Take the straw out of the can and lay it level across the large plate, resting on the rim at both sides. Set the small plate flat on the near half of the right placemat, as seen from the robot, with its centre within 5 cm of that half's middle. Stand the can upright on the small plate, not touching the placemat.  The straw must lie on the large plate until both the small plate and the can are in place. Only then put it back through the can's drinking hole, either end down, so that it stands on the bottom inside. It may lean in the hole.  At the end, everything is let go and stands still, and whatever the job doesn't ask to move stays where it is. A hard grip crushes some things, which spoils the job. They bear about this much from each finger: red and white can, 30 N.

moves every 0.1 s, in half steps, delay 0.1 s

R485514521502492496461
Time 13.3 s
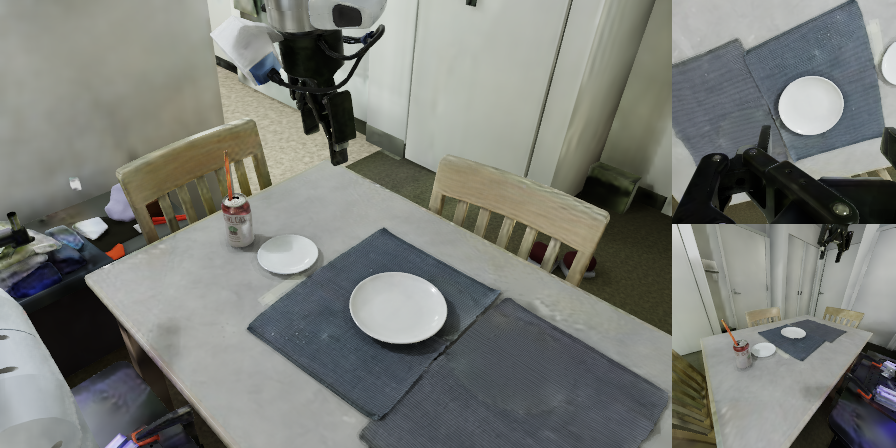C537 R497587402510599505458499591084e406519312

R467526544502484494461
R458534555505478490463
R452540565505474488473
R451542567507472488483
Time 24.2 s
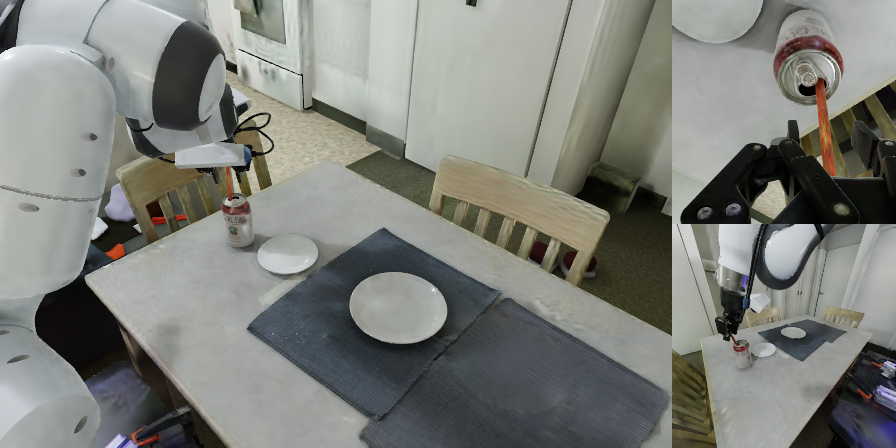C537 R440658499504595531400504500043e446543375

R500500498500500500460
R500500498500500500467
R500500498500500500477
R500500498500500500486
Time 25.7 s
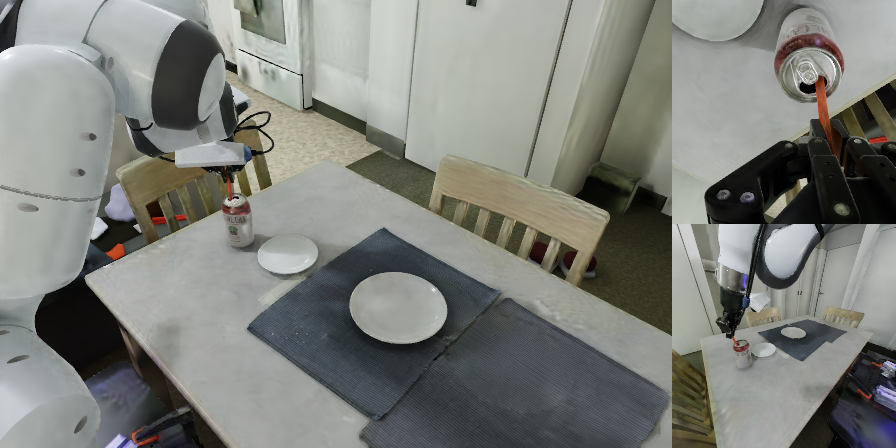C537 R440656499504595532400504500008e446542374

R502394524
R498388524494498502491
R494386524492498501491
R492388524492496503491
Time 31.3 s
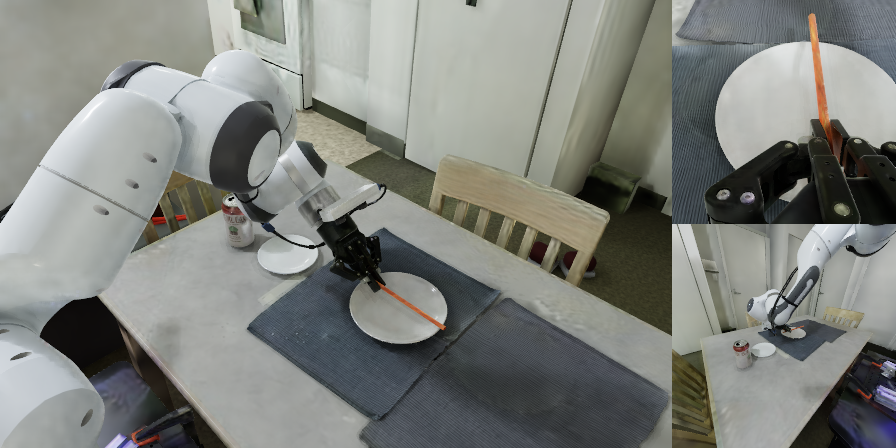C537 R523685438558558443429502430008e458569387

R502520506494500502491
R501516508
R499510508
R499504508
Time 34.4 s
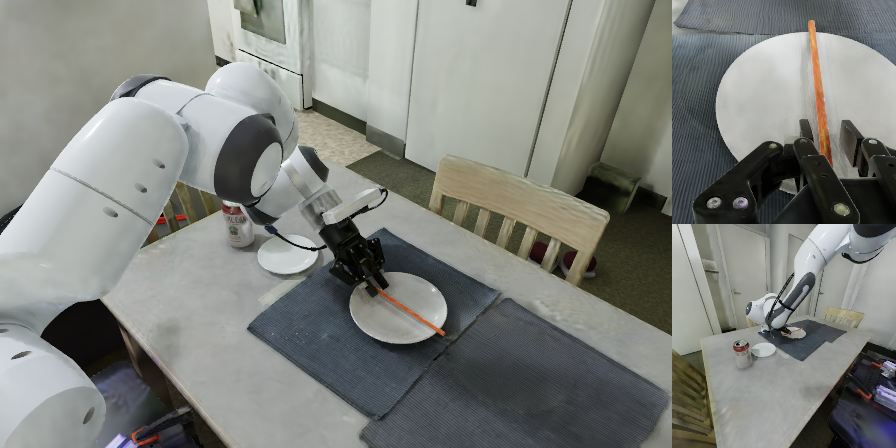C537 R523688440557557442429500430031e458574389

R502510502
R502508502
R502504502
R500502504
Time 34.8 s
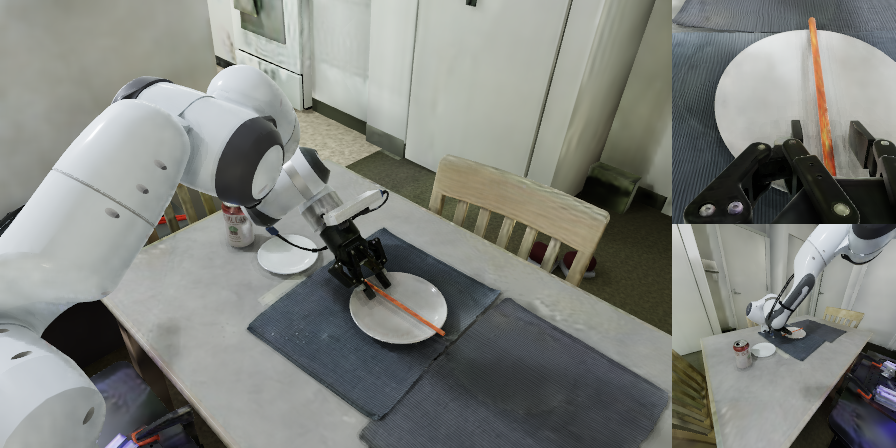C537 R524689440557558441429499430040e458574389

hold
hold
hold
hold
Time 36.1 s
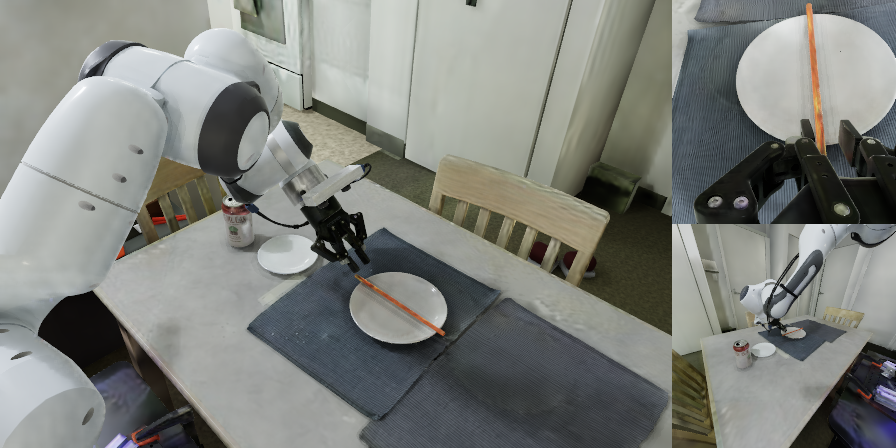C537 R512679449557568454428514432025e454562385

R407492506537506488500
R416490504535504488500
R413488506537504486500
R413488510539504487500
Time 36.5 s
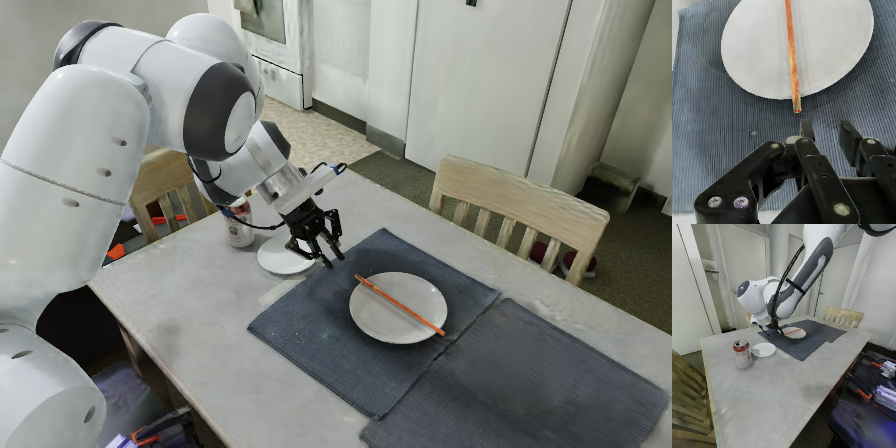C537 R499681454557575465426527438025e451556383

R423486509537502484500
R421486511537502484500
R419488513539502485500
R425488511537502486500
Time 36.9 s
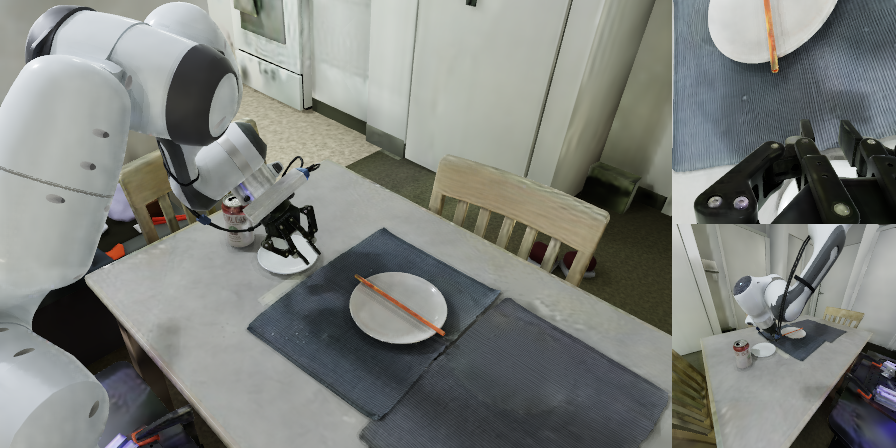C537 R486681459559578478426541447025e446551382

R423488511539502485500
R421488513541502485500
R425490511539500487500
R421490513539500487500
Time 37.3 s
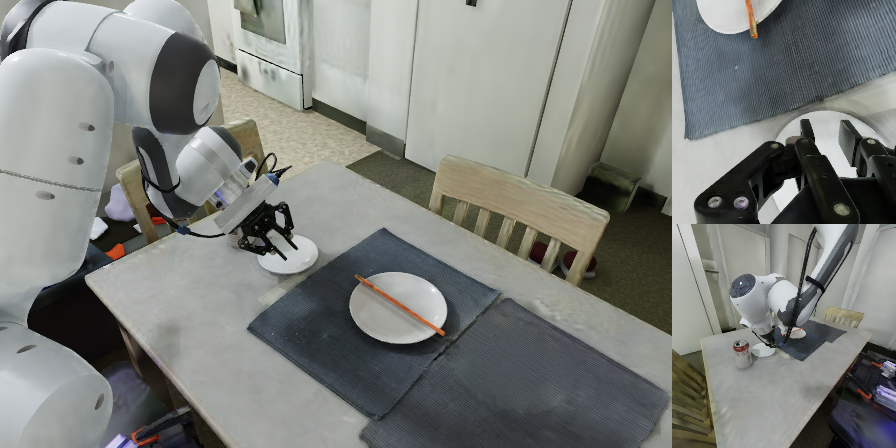C537 R474682464561578492427553457025e442549382

R425490513539502487500
R431488511537502488500
R452488505527500490500
R462486501525500490500
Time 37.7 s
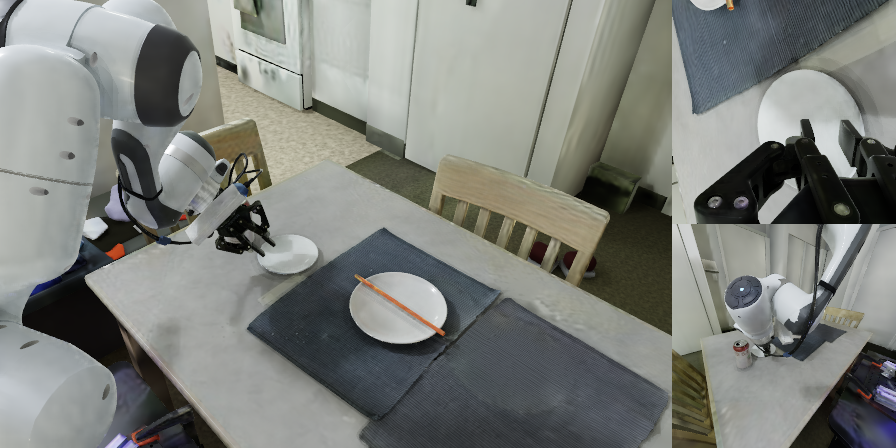C537 R462683468564577504428562468025e437548383

R472486502523500491500
R474488500521500491500
R476488498519498491500
R480488499517498491500
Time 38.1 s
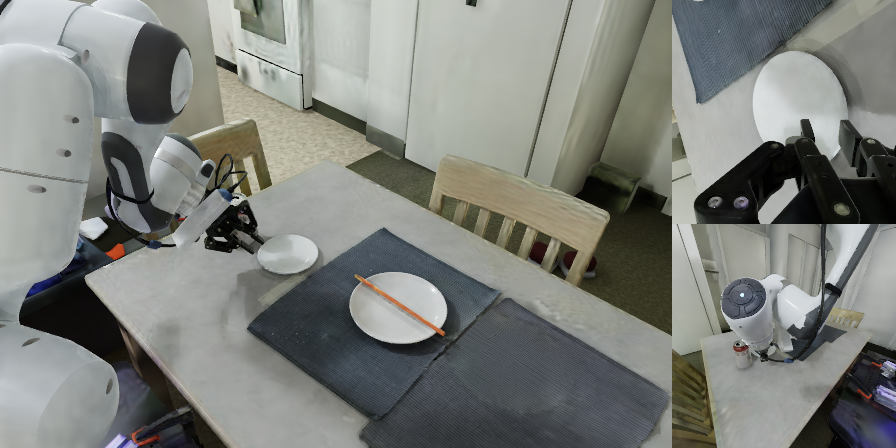C537 R457683470565575510429565475025e434548383

R482490497515498493500
R486490495515498493500
R488490495513498493500
R488490495513498493500
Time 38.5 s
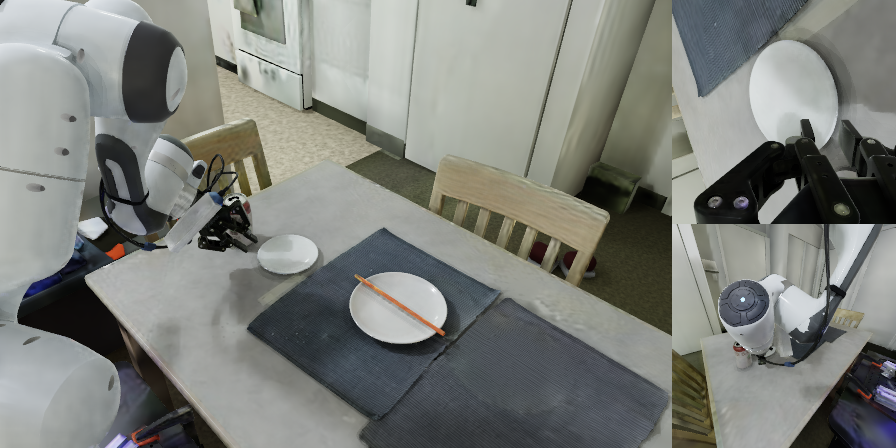C537 R453682472566574513429567479025e432548384

R490490493511498493500
R497490492509498493500
R501492490507496492500
R505490490507496492500
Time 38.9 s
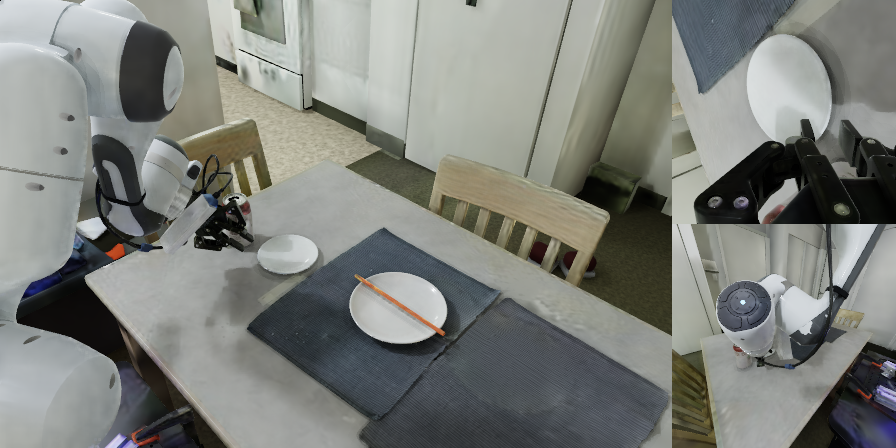C537 R451682472566573515429568481025e431548384

R507490490507496492500
R503490488504498494500
R501490492
R500490494
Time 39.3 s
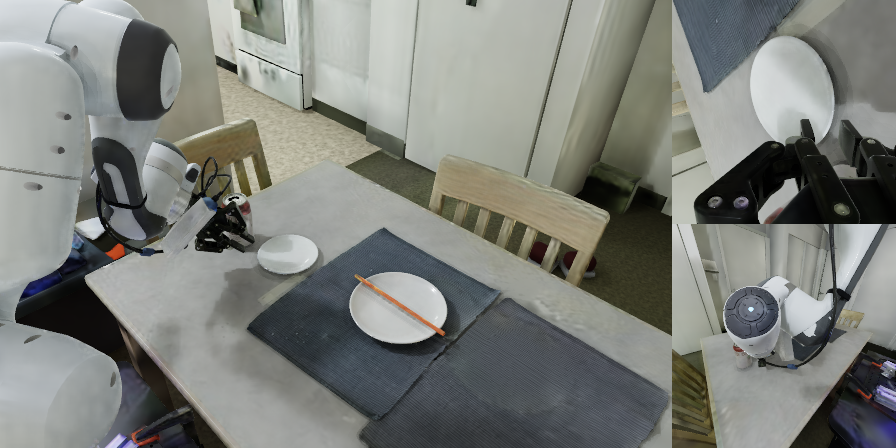C537 R452682472568571517431570482025e431547384

R500492498
hold
hold
R500504502
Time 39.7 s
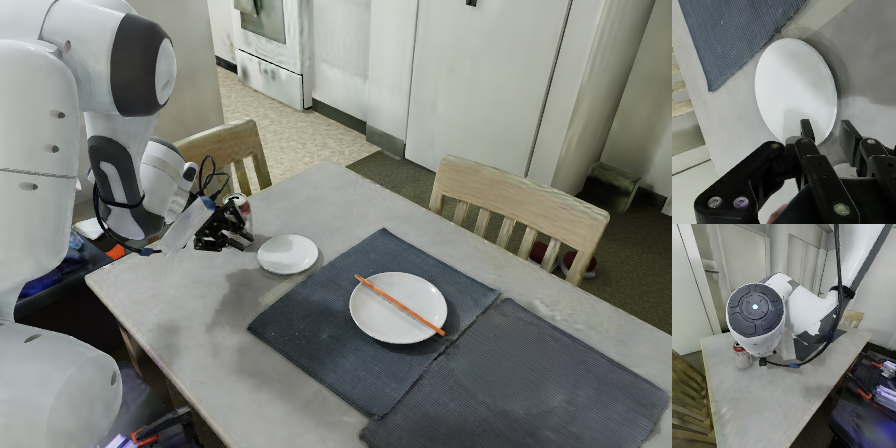C537 R452681471568571518432571482025e430546383

R500504502
R500504502
R500504502
R500504502
R500504502
R500504502
R500504502
R500504502
R500504502
R500504502
R500504502
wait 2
R502500504
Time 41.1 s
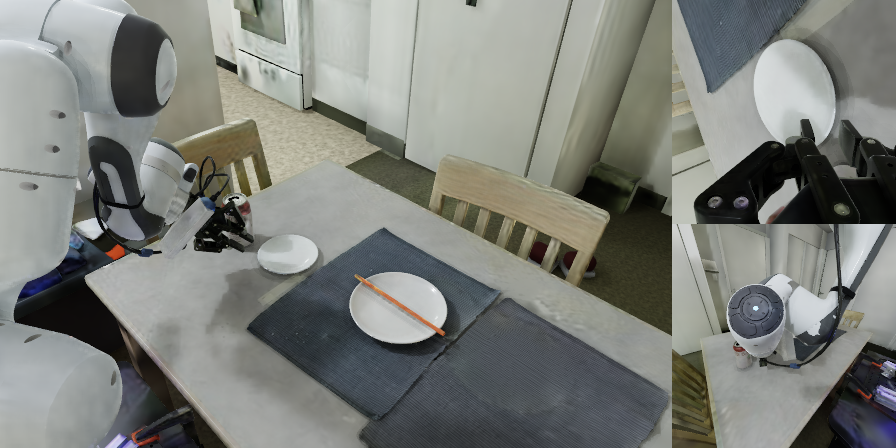C537 R452681471568571518432571482025e430546383

R502500504
R510522505
R518542503
R518544503
R520548505
R518544507
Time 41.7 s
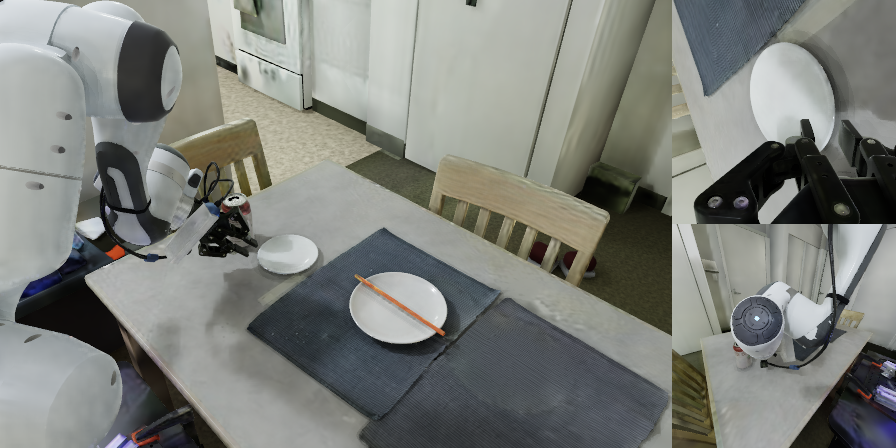C537 R454685470569570517432571482025e431549385

R515538509
R513534509
R511528509
R505520508
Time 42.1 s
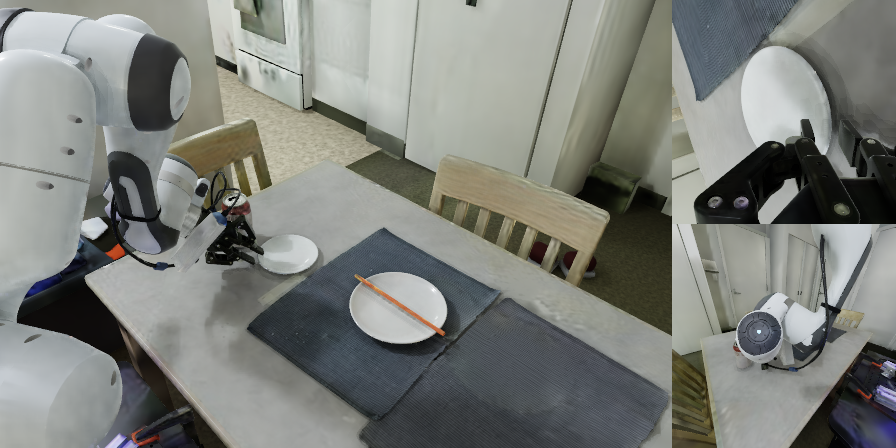C537 R457691471569570517433571481025e432552387

R505516508
R507514511
R511514509
R513518509
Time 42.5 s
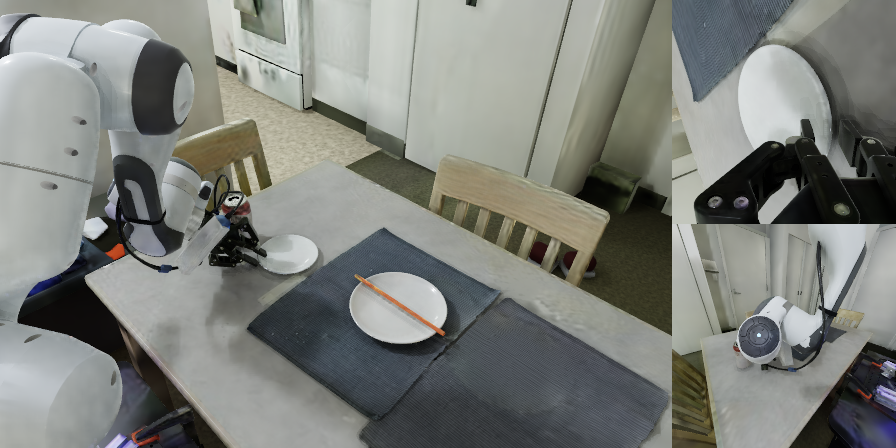C537 R458692471570570517433572482024e433554388

R510518505
R506518502
R502518500
R500518500
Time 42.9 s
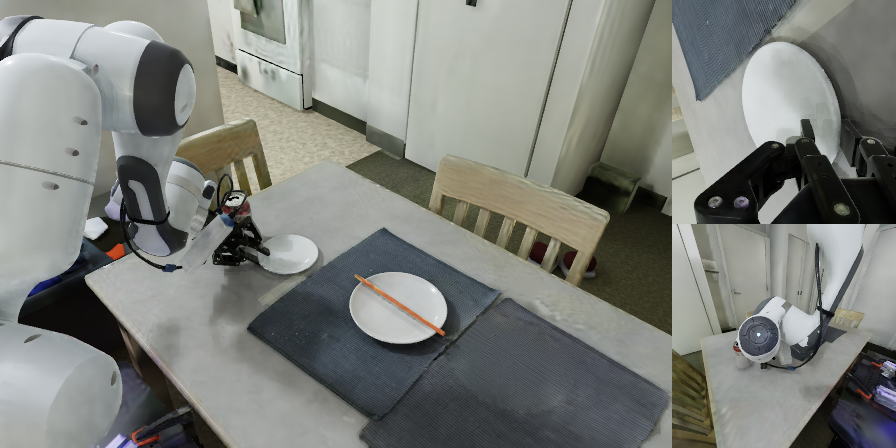C537 R460692472570569518433572482024e433554389

R500518498
R500518498
R498518498
R498518496
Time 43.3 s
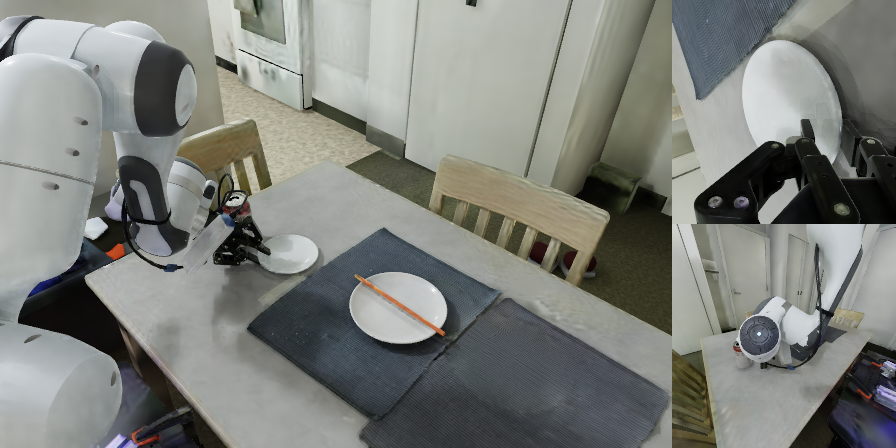C537 R460692473570569518433572482024e433555389

R498518496
R498518496
R498518496500500504475
R498518496500500504475
R498516496500500504478
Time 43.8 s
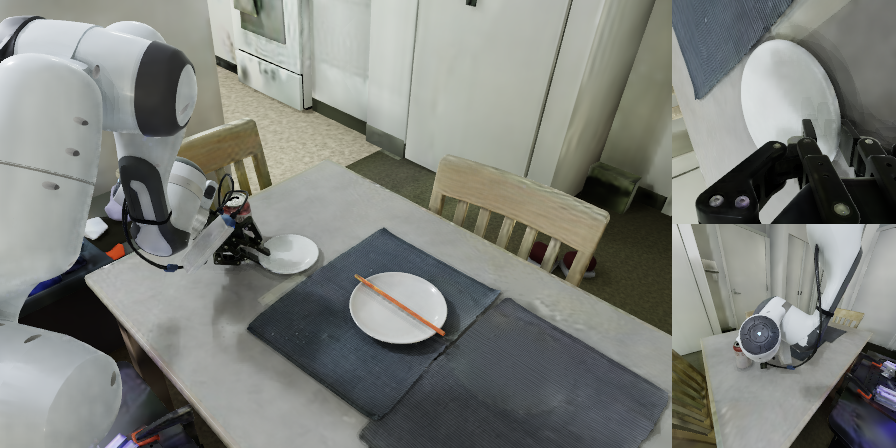C537 R460693473569570518432571482017e433555389

R502510496498500502488
R502508496498502502491
R500508496498500502491
R500508496498500502491
R500508496
R500508496
R500508496
R500508496
R498482498
R496454500
R490420501
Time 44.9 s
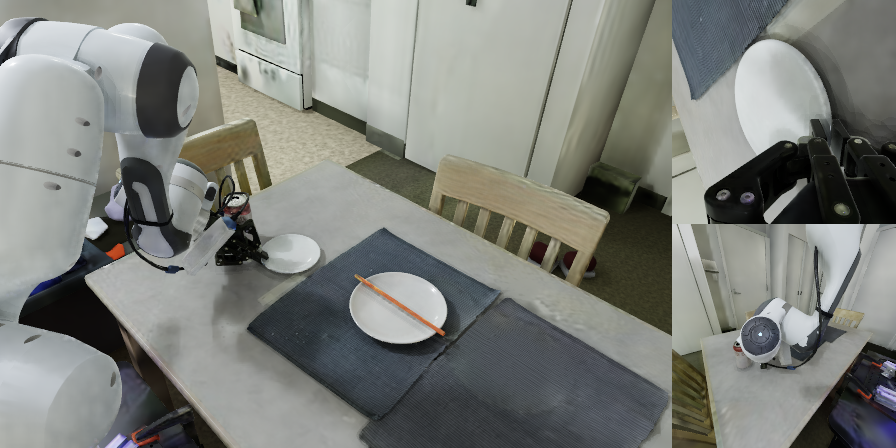C537 R460694473569570519432571482009e434555389

R486386503
R482348501498502500491
R478322493496502498493
R481354479494502498494
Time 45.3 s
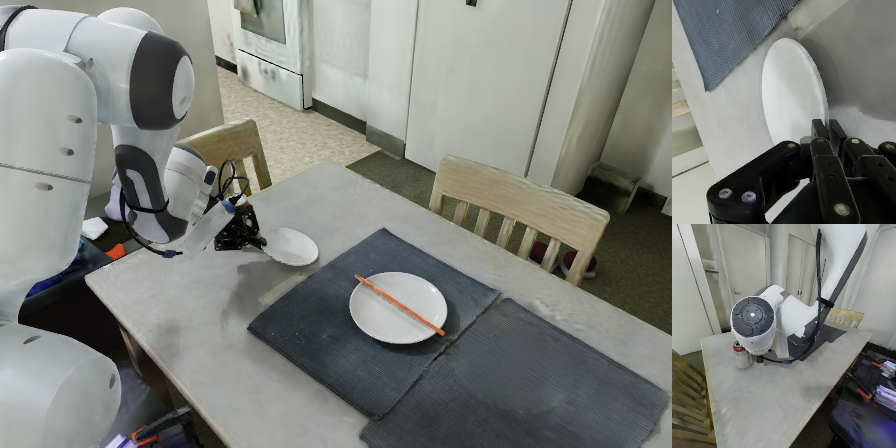C537 R459683477567571519430570484005e433550385

R508388446492508495500
R534420416492514493500
R553438395490520493500
R544446409492516493496
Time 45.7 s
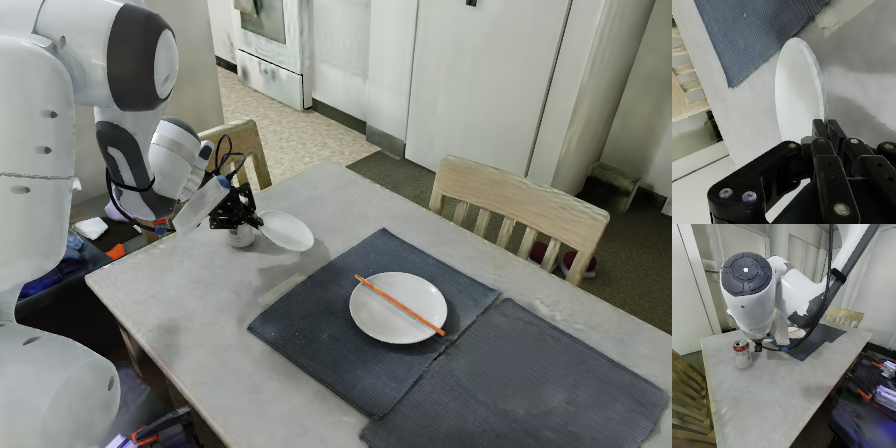C537 R460672475567572518429569487004e432543379

R546446409494518494496
R546446407494520494496
R553446399496524494496
R542448413496520494496
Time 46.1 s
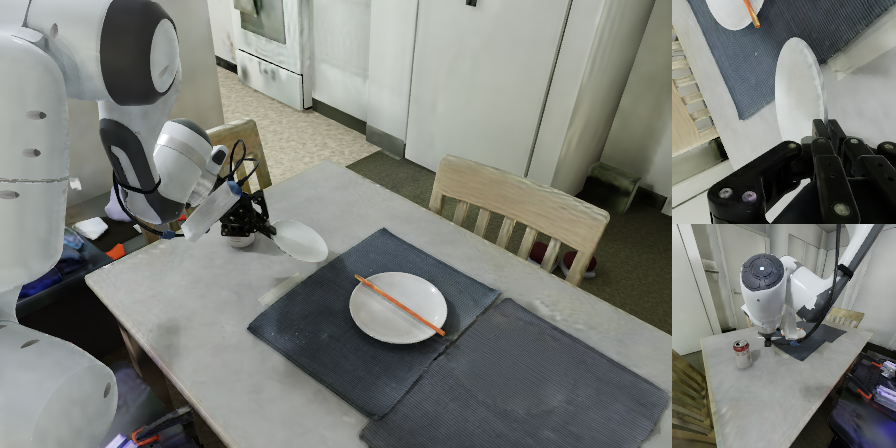C537 R468671465568572511428569490004e434539375

R544448411498520494496
R544450407498522494496
R551450399498524496496
R540452412498520496496
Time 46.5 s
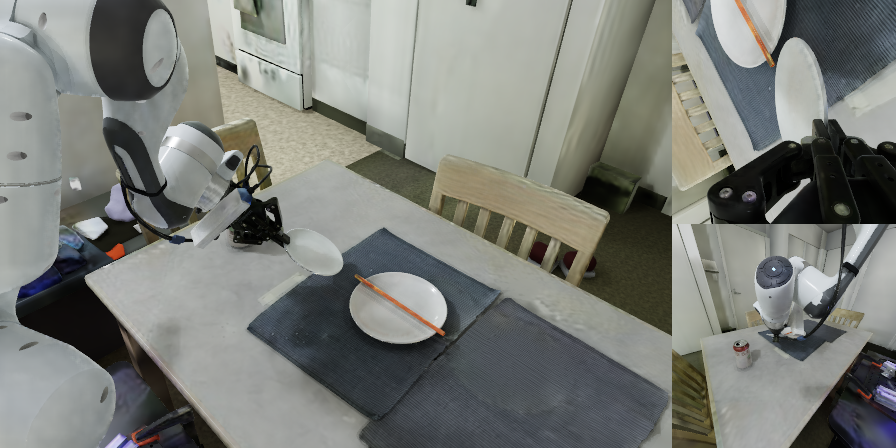C537 R476669456569572504428569496004e435536371

R540452412498520496496
R540454410498520496496
R547454403498522496496
R536456416498518498496
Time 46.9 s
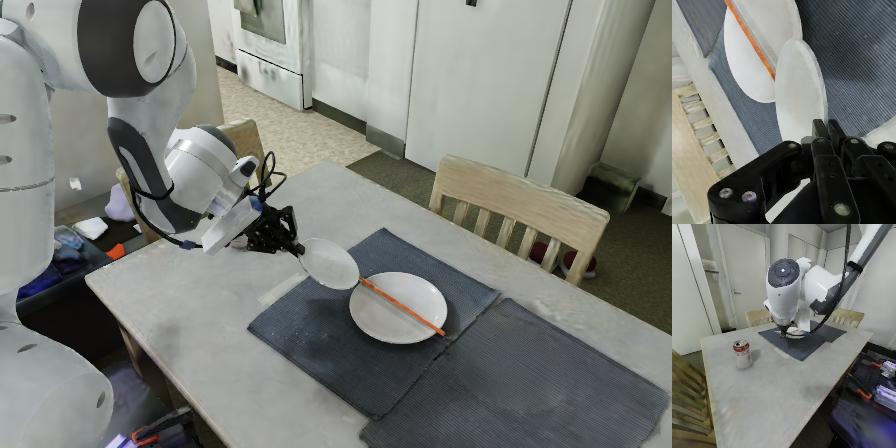C537 R484668446570571498429570502004e437534367

R538456414500520498496
R538458412500520498496
R544460407500522498496
R531462420500518498496
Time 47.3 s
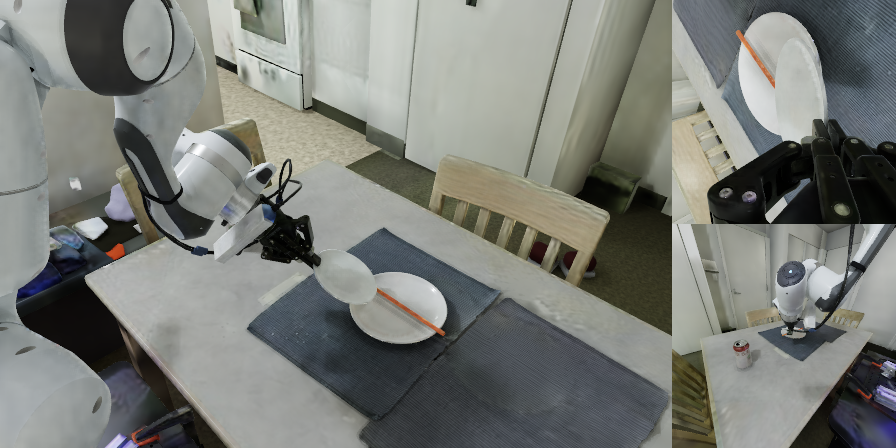C537 R492667437570571491430570508004e438532364

R533464420500520500496
R536464416500520500496
R542464409500522500496
R531464424502518498496
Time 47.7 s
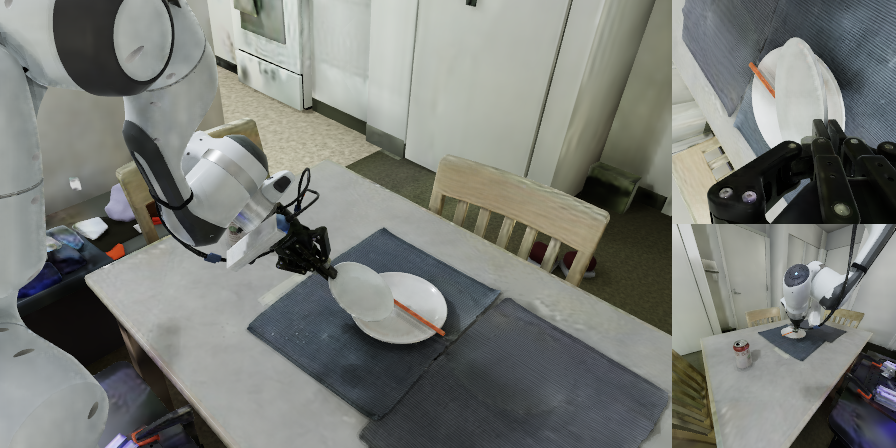C537 R500667427569571485431571514004e439531361

R531466422502520498496
R533468420502520498496
R540470412500522498496
R531470426500518500496
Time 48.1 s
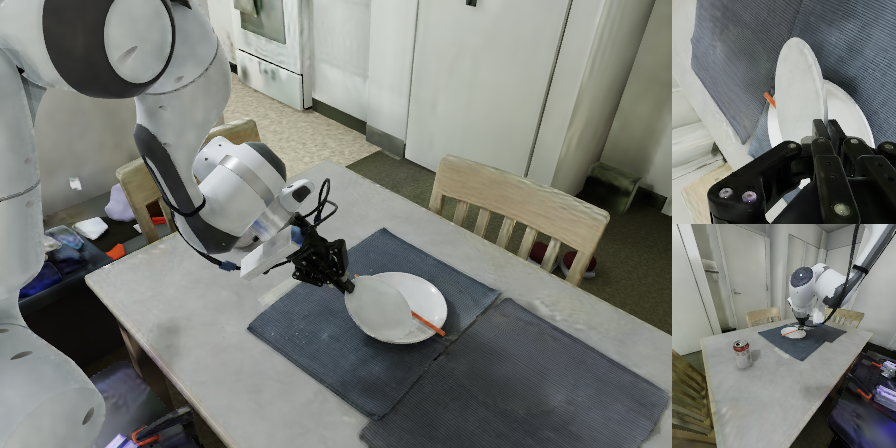C537 R508667418567571479432571521004e441530359

R533470424500518500496
R533472422500518500496
R540472414500520498496
R529472430500518498496
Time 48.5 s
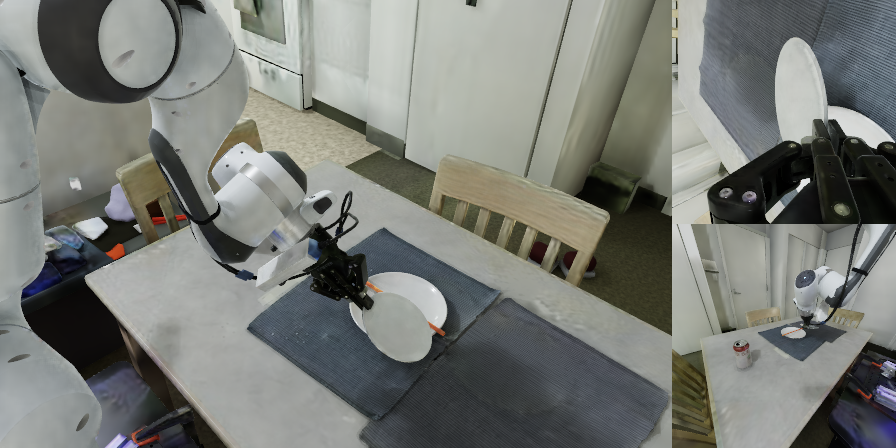C537 R516668408565571473434570526004e444529357

R531474428500518498496
R533476428502518498496
R539478420502520498496
R530478434500516498496
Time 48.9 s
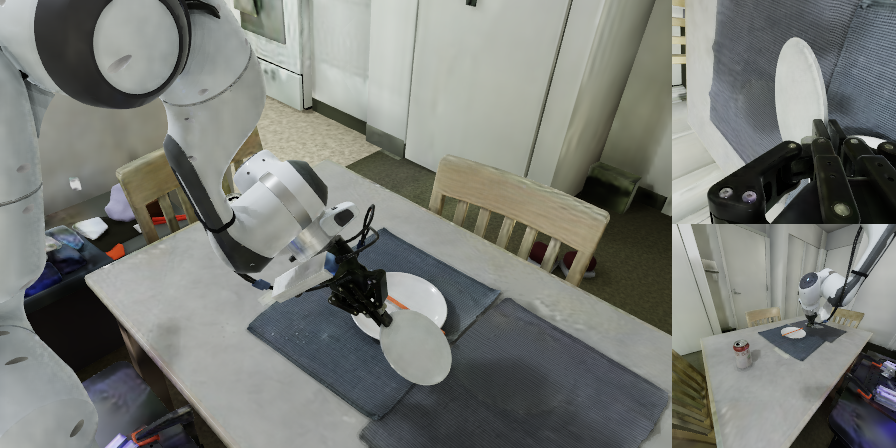C537 R523668399562571467437570532004e446529355

R533480432500516498496
R537484430500518498496
R543486425500520498496
R534488438500516498496
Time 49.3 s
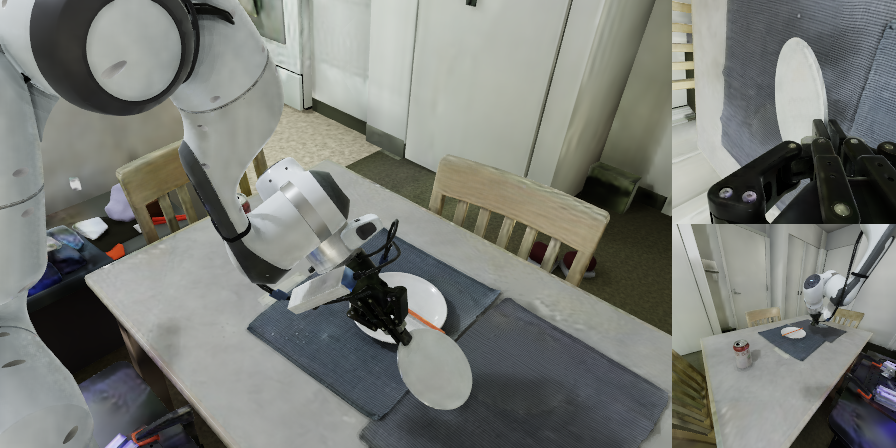C537 R530668388559571462440570538004e449530353

R538488440500516498496
R544488443500516498496
R554490437500518498496
R545488451500516498496
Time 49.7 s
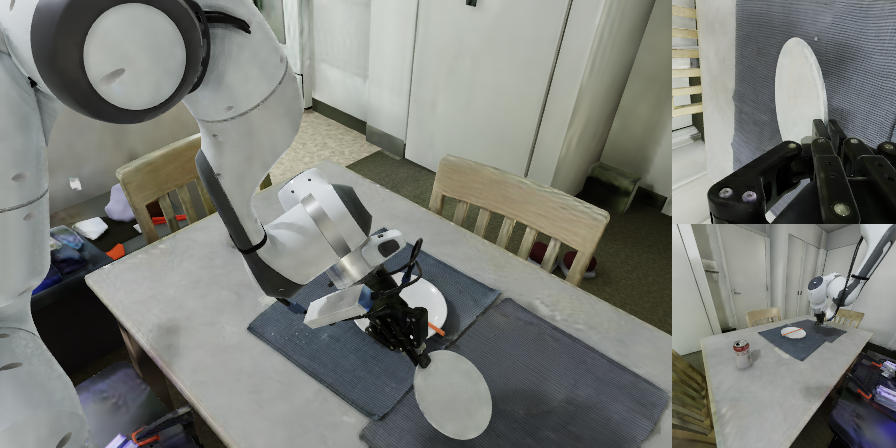C537 R536670378555571457443570543004e452530351

R547498449498516498496
R548504447498516498496
R550510447498516500496
R539534458500514500496
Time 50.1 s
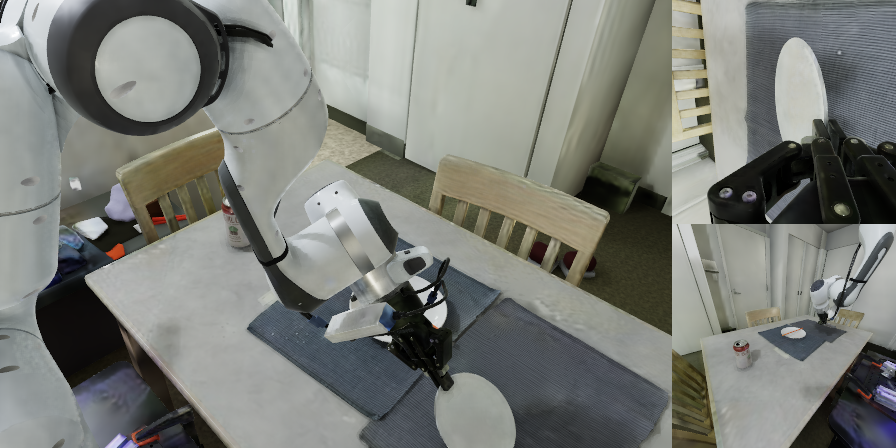C537 R544672369552571453447570548004e456532351

R528554474500510498496
R512566495
R505566508
R503542512
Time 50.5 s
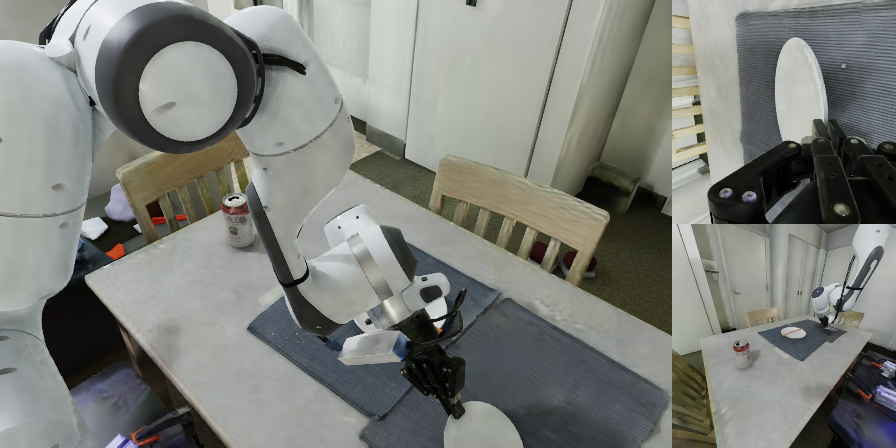C537 R547681364549572450449570551004e462537354

R501532516
R495528518
R493530516
R491524513
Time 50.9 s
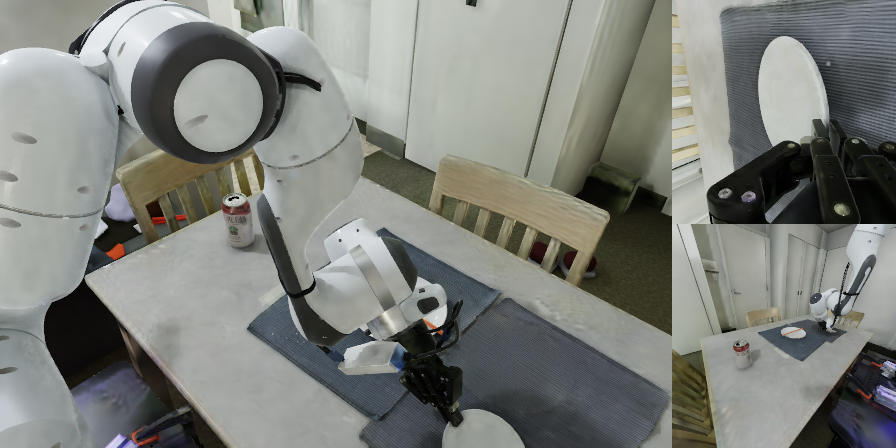C537 R547687365550571450450570551005e465542357

R491524513
R491522513
R489522513
R489522513
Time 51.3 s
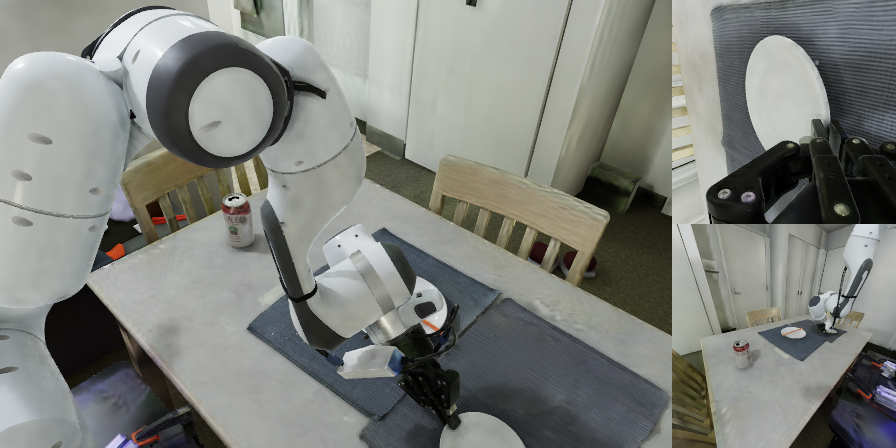C537 R547690366550571450450571550006e467544359

R487522513
R487522513
R487518513
R487512513
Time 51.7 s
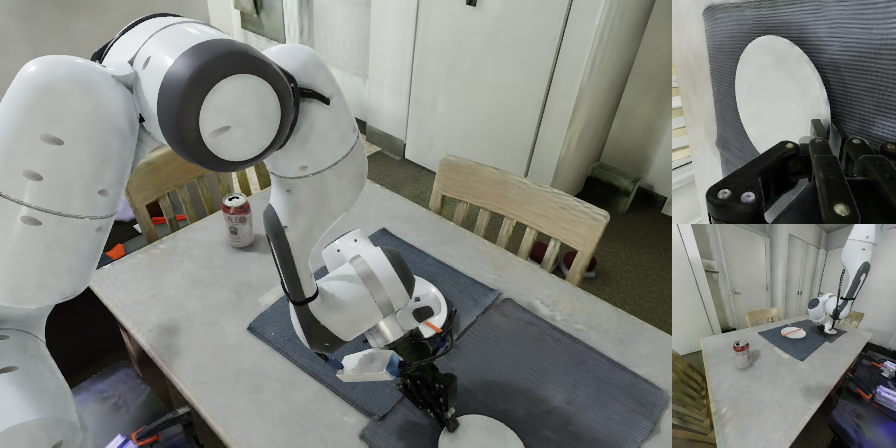C537 R547693366550570450451571550007e468546361

R487510511
R487510511
R487510511
R487510511
R487510511
R487510511
R487510511
R487510511500498502518
R487510511500498502518
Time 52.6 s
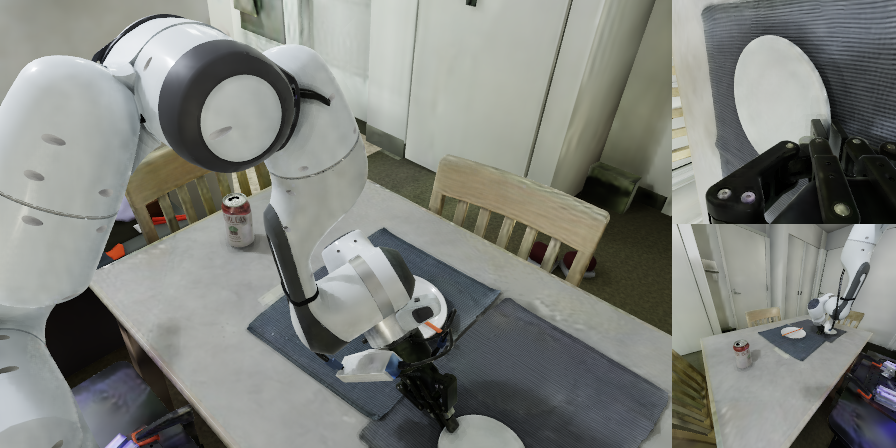C537 R547693366550570450451571551007e468546361

R487510511500498502518
R487510513500498502509
R481516517
R481518517
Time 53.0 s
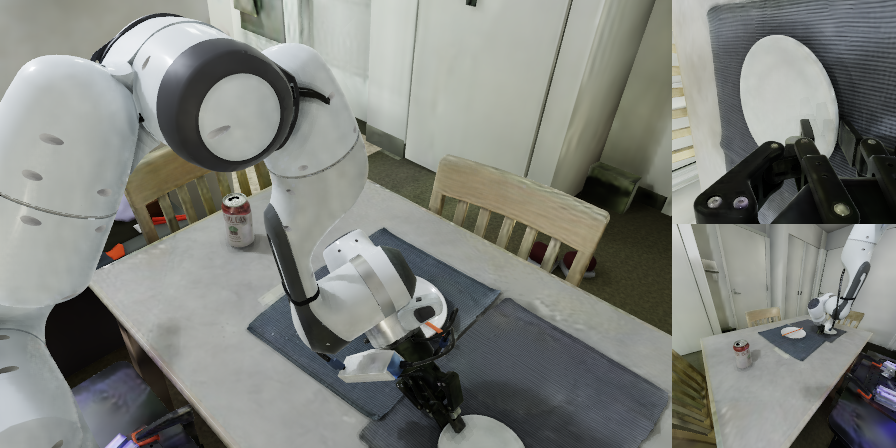C537 R547692366551570449452572550025e467546361

R481518517
R481516517
R481516517
R481516517
R481516517
R466494534
R451470549
R436430564502500504500
R425390565502502504500
R422382561502506506540
R418388555504508506540
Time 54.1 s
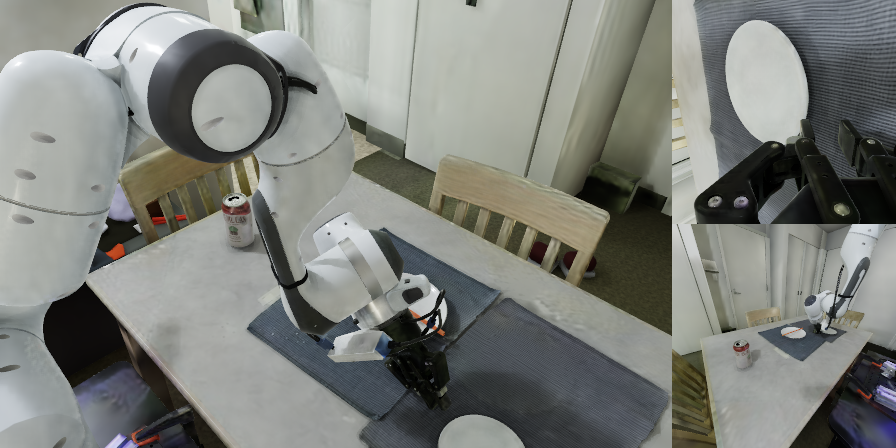C537 R542688376550572452451569553026e464543361

R412408550503510508540
R426432527499508508540
R426444527499508508539
R424450533501510510530
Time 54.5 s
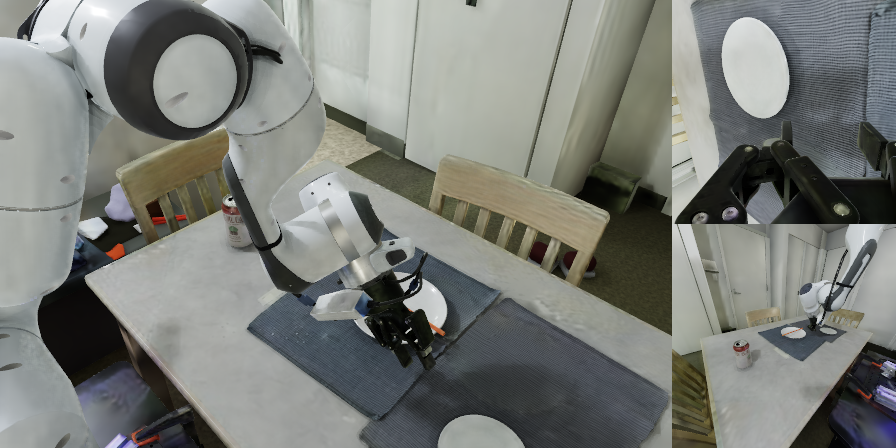C537 R535679386547576455451565558058e457537358

R417448545503512510521
R428450531499508508512
R429446537499508508500
R427446541501508508500
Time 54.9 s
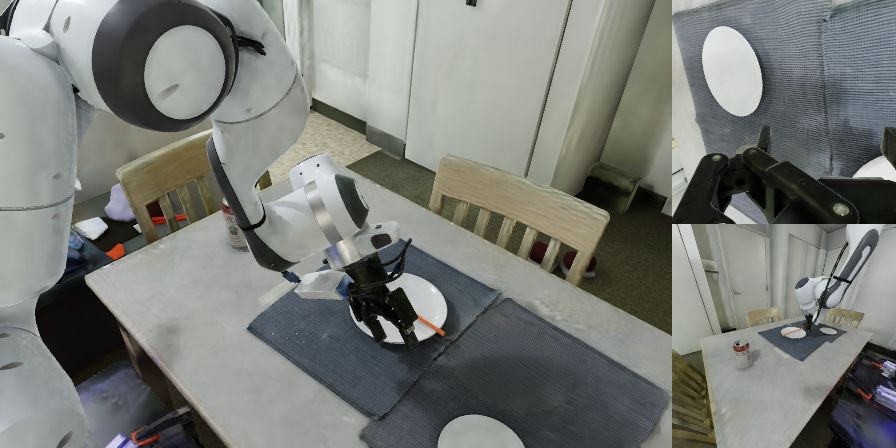C537 R527677395542580457451560564084e454535358

R423446549503510510500
R435448536499508508500
R435448540499508508500
R431450544501508508500
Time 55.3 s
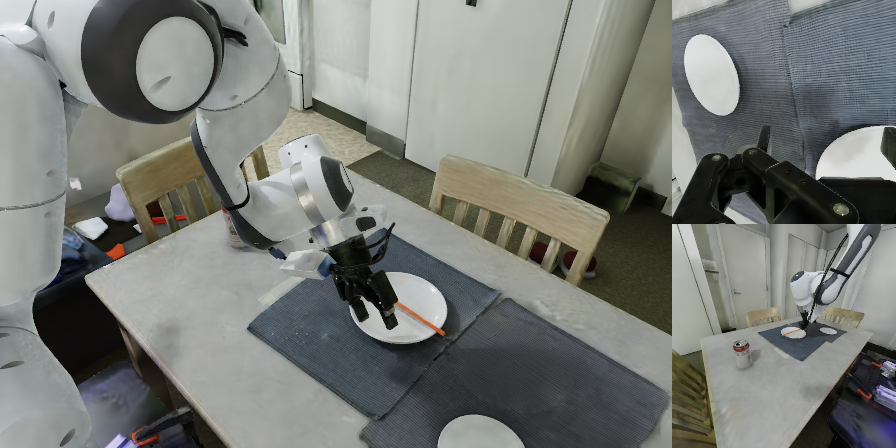C537 R519674403538583460453555569084e451533358

R424448553503510510500
R435452538499508508500
R433450540499508508500
R429450541501508508500
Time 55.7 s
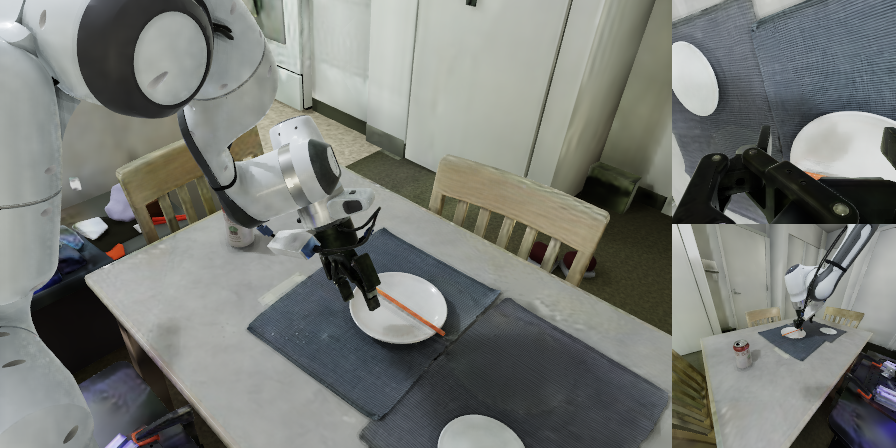C537 R512671412534586463454550573084e449533359

R420450551503510510500
R431452538501510508500
R429452539501510508500
R427452541501512508500
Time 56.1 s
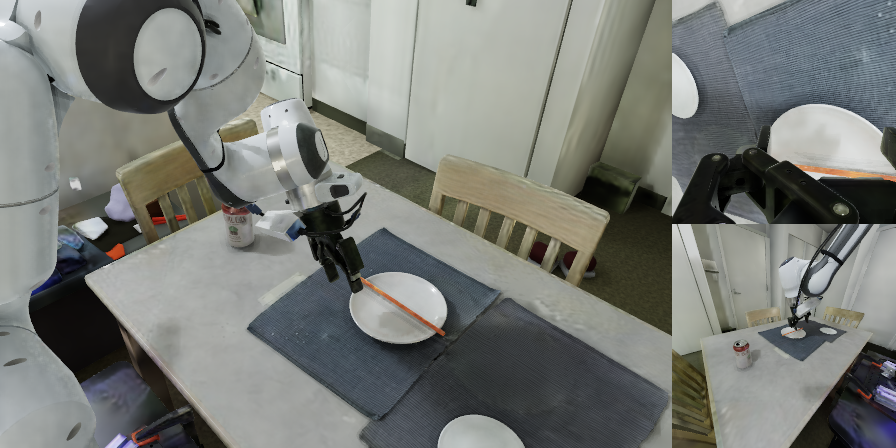C537 R505668421530589467454544577084e447532360

R418450551503512510500
R429454535501510508500
R427454539501510508500
R425456541501512508500
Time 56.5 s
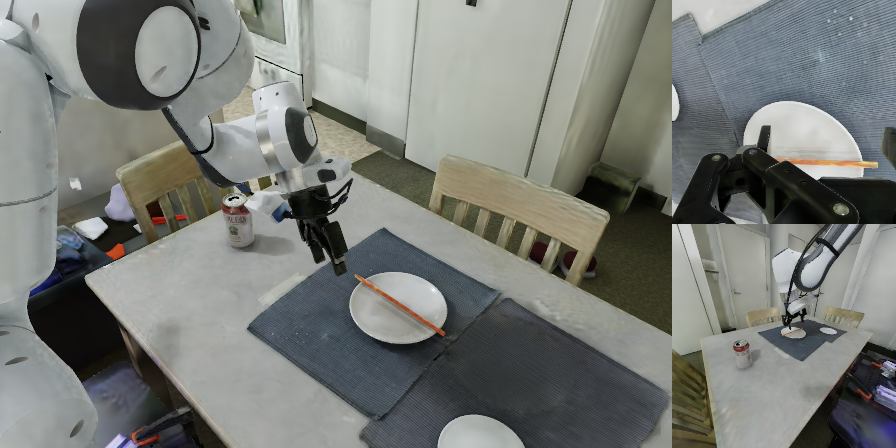C537 R498665430526592471456539581084e445532361

R416454551503514510500
R427458537501510508500
R425460539501510508500
R423462543501512510500
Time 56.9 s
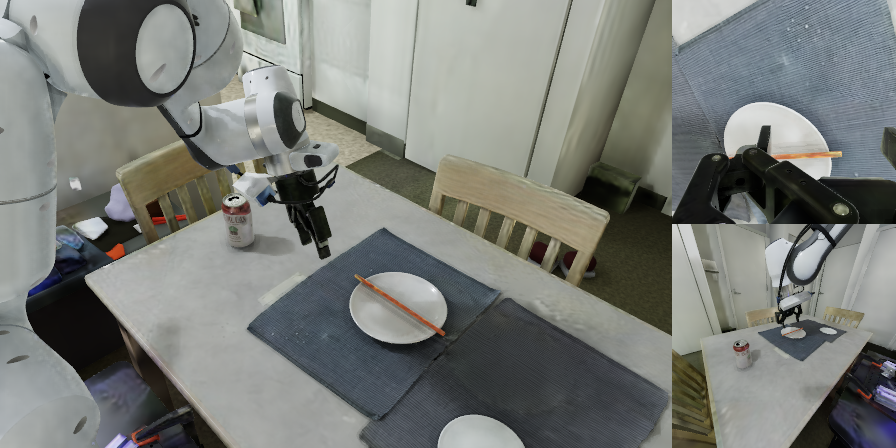C537 R490662439523594475459533585084e444532362

R416462553503512512500
R427466539501510510500
R425470543501510510500
R421472547501510512500
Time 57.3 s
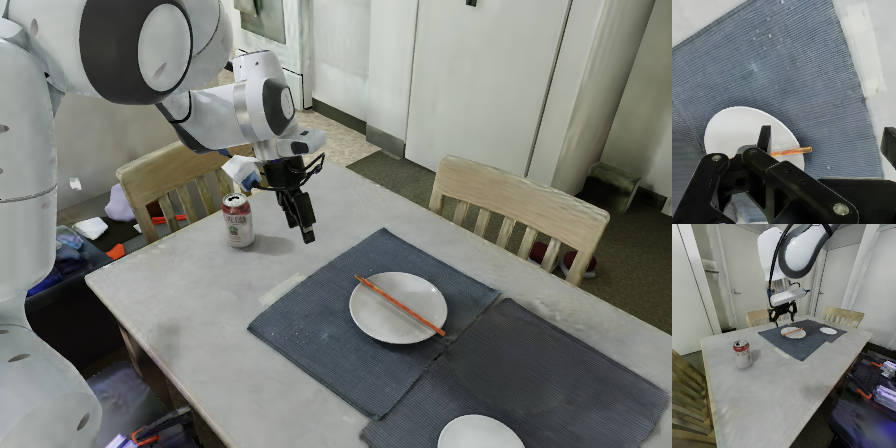C537 R483659448519596479462527588084e442533363

R412472556503512512500
R425474541499510512500
R423478543499510512500
R419480549501510512500
